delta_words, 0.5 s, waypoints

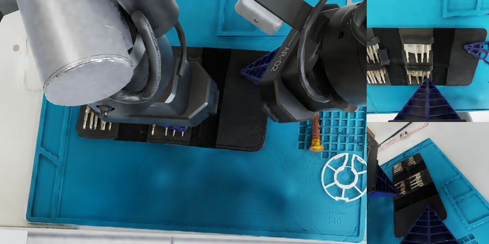R -205 853 286, -80 57 20, 42 30 86, 0. L -275 849 237, 0 100 0, 99 0 -13, 2. Camera 869, -29 92 26, 95 30 0

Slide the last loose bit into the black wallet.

R down 2 tipaway 0 L away 1 cw 1 open 3
